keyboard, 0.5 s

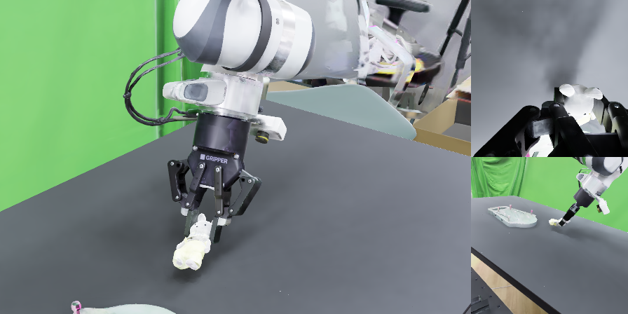R -45 512 817, -19 90 -39, 90 0 -44, 32. Camera 566, 0 44 90, 100 0 0

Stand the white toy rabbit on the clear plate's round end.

> a16 r21 s38 i17 q9 l6 x32
